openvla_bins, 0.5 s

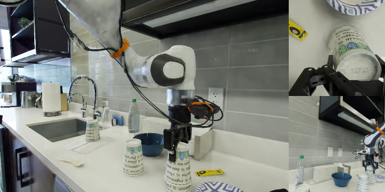R 110 196 530, -2 100 6, -65 3 -76, 66. Camera 341, 1 -100 -9

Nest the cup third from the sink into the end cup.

128 129 128 127 128 128 197
